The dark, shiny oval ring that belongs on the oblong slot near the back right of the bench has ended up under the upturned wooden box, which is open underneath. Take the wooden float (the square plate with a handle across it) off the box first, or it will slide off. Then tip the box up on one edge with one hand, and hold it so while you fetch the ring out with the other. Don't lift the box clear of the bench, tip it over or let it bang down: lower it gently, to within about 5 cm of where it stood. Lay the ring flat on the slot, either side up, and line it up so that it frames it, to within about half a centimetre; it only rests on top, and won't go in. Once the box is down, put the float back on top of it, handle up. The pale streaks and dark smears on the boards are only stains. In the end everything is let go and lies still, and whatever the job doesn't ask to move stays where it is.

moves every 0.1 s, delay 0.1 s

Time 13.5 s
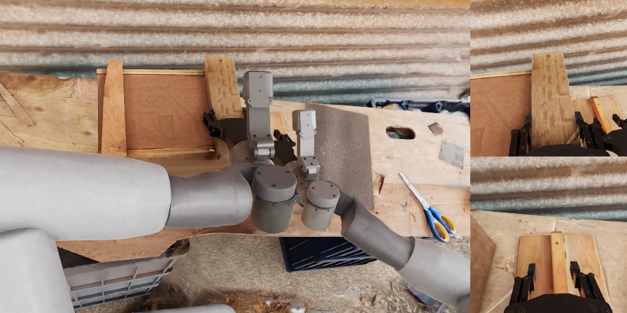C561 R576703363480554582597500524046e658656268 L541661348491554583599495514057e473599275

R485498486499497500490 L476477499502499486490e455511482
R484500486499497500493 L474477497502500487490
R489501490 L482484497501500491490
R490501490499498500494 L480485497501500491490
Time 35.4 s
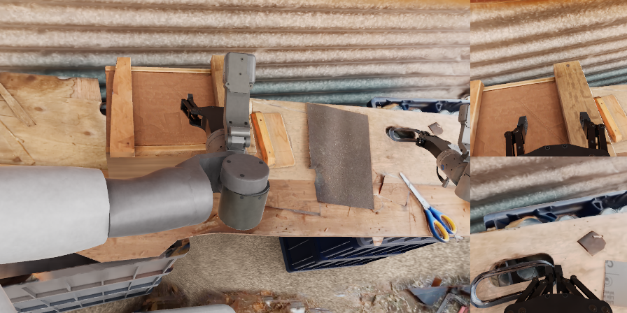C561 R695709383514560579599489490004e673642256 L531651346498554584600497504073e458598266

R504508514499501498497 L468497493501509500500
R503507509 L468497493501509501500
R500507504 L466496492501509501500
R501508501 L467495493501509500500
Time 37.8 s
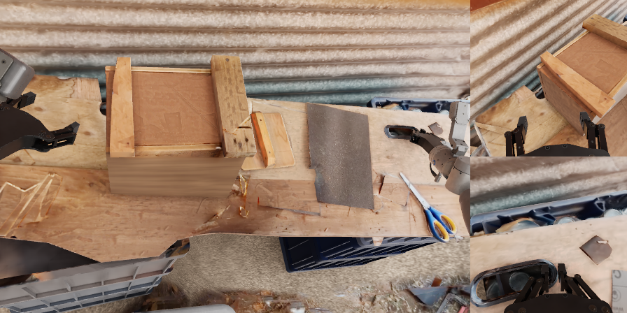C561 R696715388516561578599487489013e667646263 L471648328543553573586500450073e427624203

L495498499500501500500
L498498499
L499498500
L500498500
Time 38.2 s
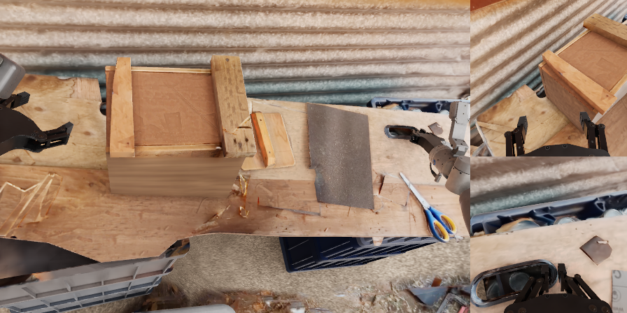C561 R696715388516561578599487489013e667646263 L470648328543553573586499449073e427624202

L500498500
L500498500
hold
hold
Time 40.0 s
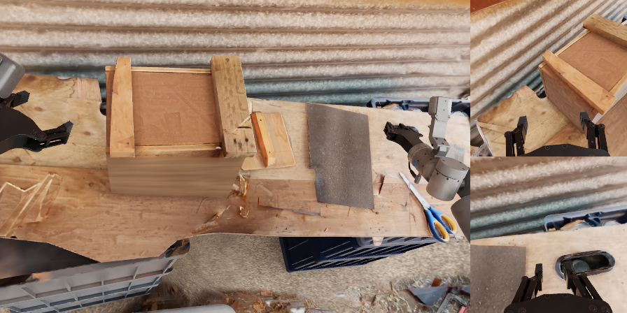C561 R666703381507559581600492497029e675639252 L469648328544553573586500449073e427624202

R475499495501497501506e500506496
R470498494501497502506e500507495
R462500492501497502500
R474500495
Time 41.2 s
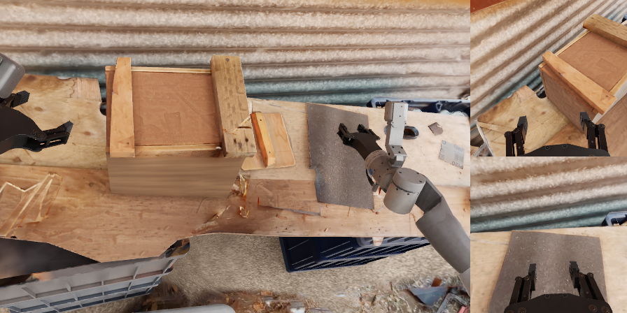C561 R631701374496555583600496507045e674644252 L469648328544553573586500449073e427624202

R474500495501498501506
R469500494501498501506
R460501492501496502500
R475500495
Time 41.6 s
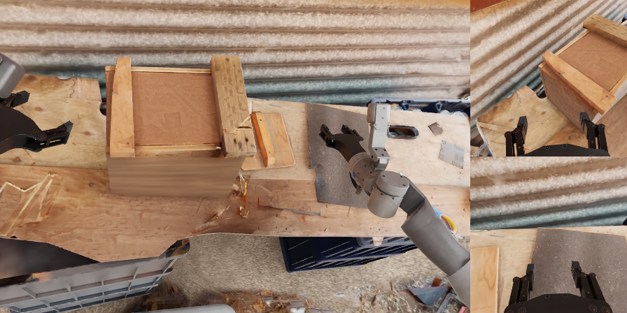C561 R619701372492554584599498510051e672648253 L469648328544553573586500449073e427624202

R474501496500498502505e492514502
R468501496500498501505e490517504
R461501494501497502500
R474500495501497501500
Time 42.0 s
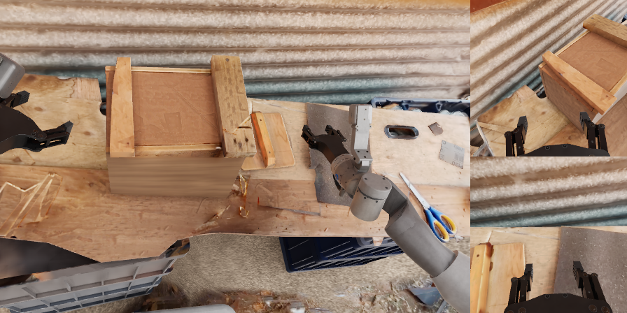C561 R607701370489553584599499513055e668653255 L469648328544553573586500449073e427624202

R474501497500497501500
R469501497500497500500
R464502496500497501500
R474500497
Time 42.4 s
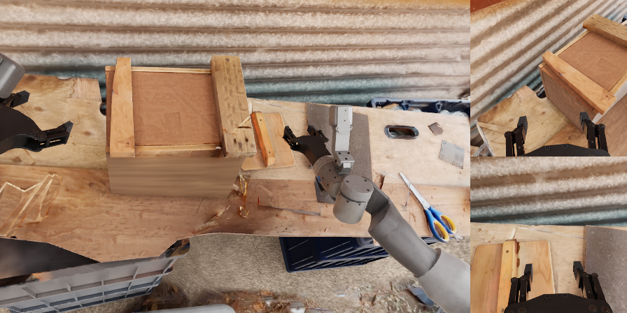C561 R595702368485553584598500517055e664657258 L469648328544553573586500449073e427624202

R478501498500498500500
R480501499
R482502499500498500500
R486501499
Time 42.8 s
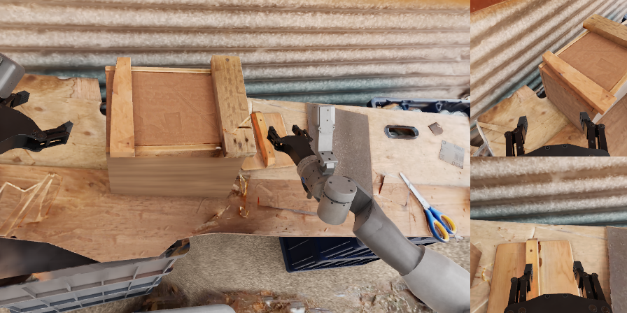C561 R586702367483553583598500520055e660661261 L469648328544553573586500449073e427624202

R489501499e492508501
R490501500500499500500e493508500
R493502499
R494501499
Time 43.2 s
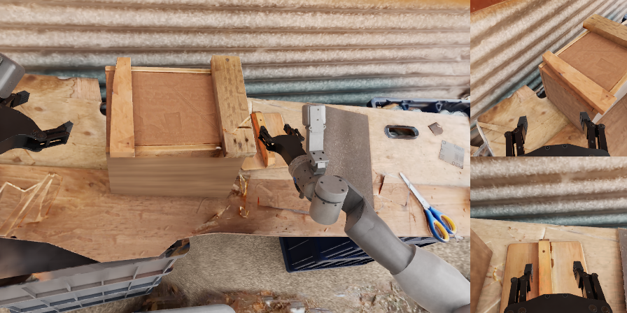C561 R581702367482552583598500522055e657663262 L469648328544553573586500449073e427624202

R494501499
R493501500500499500500
R495501500
R498501500
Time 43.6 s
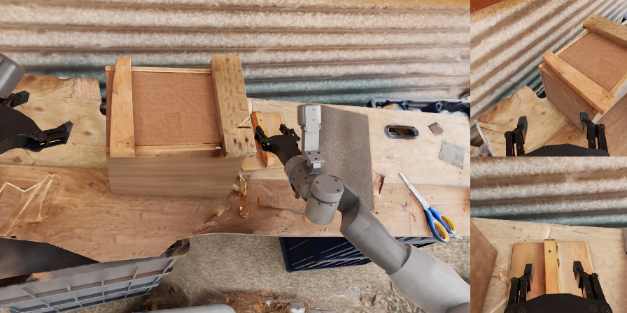C561 R579703366481552583597500522055e656664262 L469648328544553573586500449073e427624202

hold
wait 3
R499514500
R499528500499501500500
R499529498
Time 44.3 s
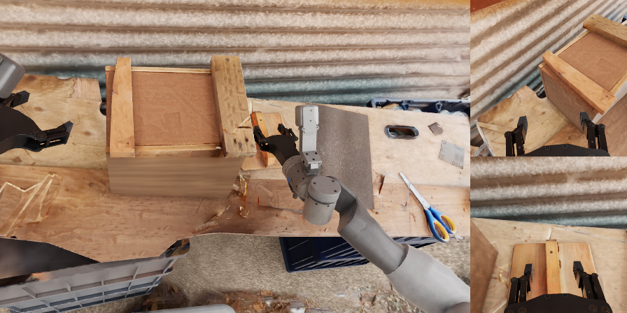C561 R578706367481552583597500522055e655665262 L469648328544553573586500449073e427624202

R499519498
R500509499500500501460
R501504499500500500460
R501501500500500500460
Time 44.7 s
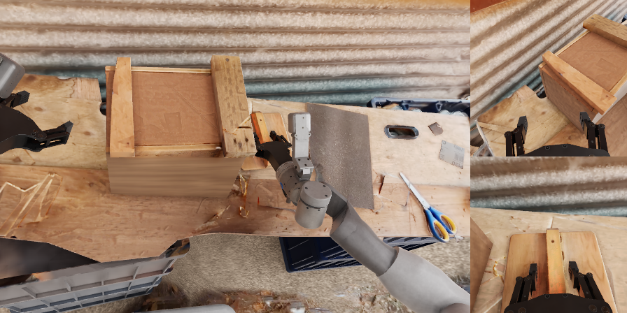C561 R578712367481553583598500522034e653667262 L469648328544553573586500449073e427624202

R501501500500500500476
R501501500500500500482
R501501499500500500482
R501501499500500500482
R508480500
R515458501
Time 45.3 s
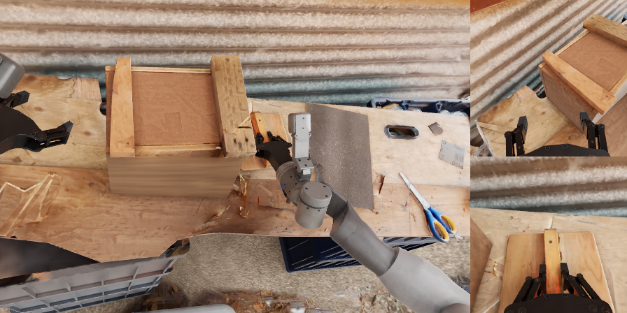C561 R578712366481553582597500522019e654666262 L469648328544553573586500449073e427624202

R515440504502499500490
R510437504502496500490
R504437502502494500490
R502436501502493501490e510485501
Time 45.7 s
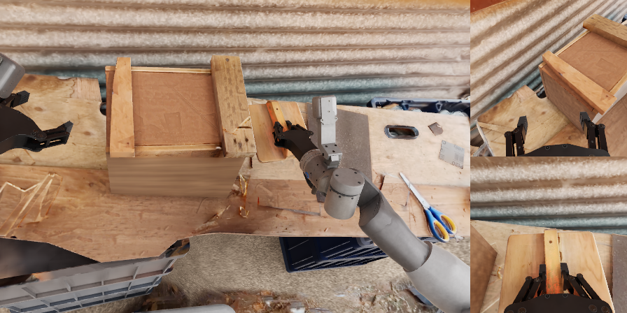C561 R583692366478555581597500526019e661659262 L469648328544553573586500449073e427624202

R499436500502492501490e507487502
R501436501502493501490
R500436501503493500490
R499435501503492500490
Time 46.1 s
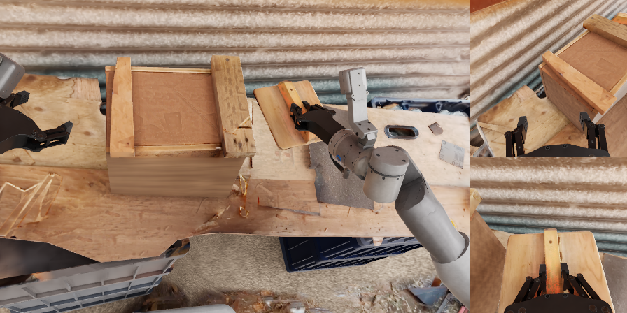C561 R583669365469555578593501537019e663652264 L469648328544553573586500449073e427624202

R485442499502491501490
R474447500503492501490
R465468499502494501490
R463485500502496501490e484492522
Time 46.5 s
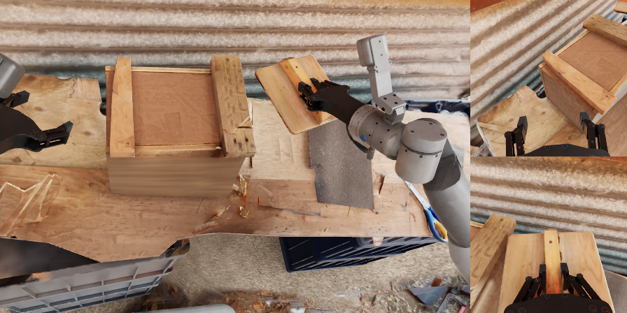C561 R576649364460554574588500547019e661647271 L469648328544553573586500449073e427624202

R461496499500495500490e485491520
R478495500
R477496500501498500490
R469499500501498500490
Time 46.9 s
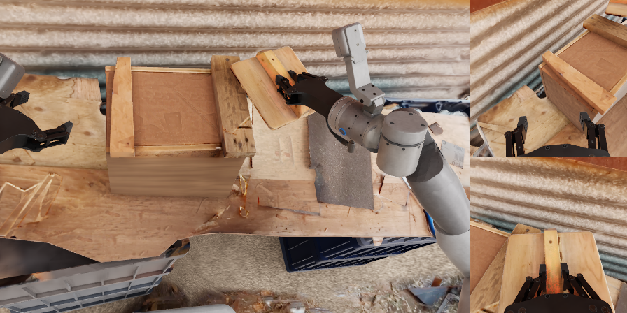C561 R564647363456554572586500552019e655645278 L469648328544553573586500449073e427624202

R463499497501496501490e483495516
R476498499e492491511
R482498500500498500490
R481498500
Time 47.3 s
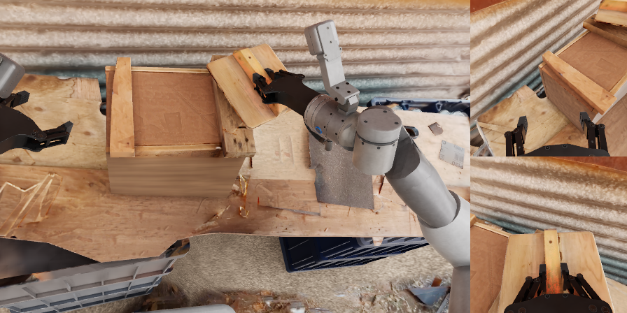C561 R553648363454553571584500555019e650644282 L469648328544553573586500449073e427624202

R481498499
R484498499501498500490
R487498500e497492505
R491498500e498491504
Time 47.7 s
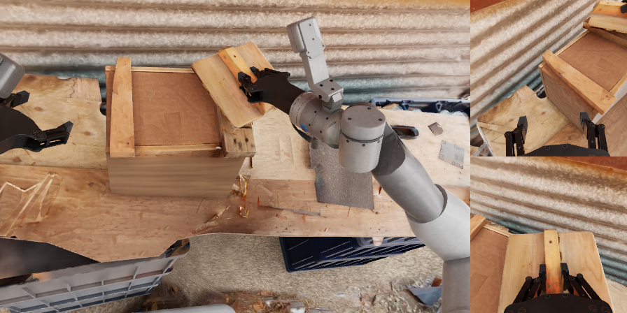C561 R546648362452553570583500556019e645644285 L469648328544553573586500449073e427624202

R493497500
R493497501
R491498500500499501490
R492498500
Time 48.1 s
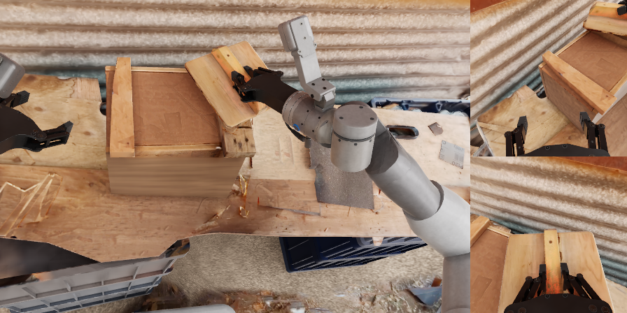C561 R544649362452553570582500557019e644642286 L469648328544553573586500449073e427624202

R494497500
R497497500e501494502
R499497500e502494501
R500497501
